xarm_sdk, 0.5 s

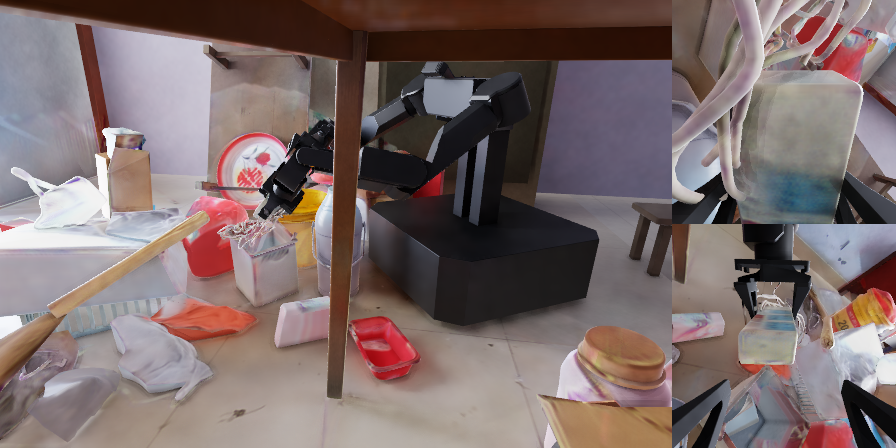R 510 -71 467, 69 55 -47, 71 -37 60, 87. L 608 28 379, 9 -78 -62, 71 -39 59, 62. Camera 834 1159 731, -32 -88 -34, -94 34 0
right.set_servo_cartesian([510.1, -71.5, 466.7, 128.2, -40.1, 101.6])
right.set_gripper_position(740)
left.set_servo_cartesian([608.1, 27.7, 379.4, 136.7, 30.9, 35.2])
left.set_gripper_position(528)

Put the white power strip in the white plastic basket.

right.set_servo_cartesian([506.6, -72.5, 465.4, 128.9, -39.8, 101.3])
right.set_gripper_position(751)
left.set_servo_cartesian([616.1, 22.5, 381.1, 136.2, 32.0, 36.0])
left.set_gripper_position(378)
